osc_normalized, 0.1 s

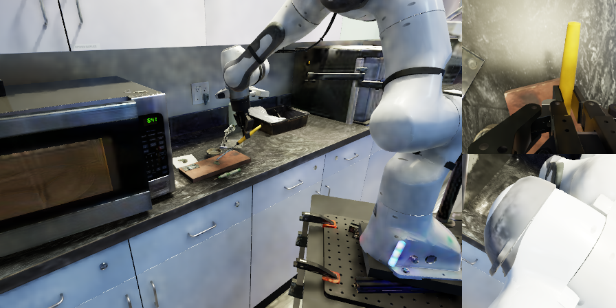R 471 -405 113, -16 -11 -98, -67 75 3, 15. Camera 232 610 496, 26 -87 -41, -96 -28 -1

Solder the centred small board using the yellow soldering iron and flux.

[0.000, 0.000, -0.011, -0.004, -0.001, -0.004, 1.00]
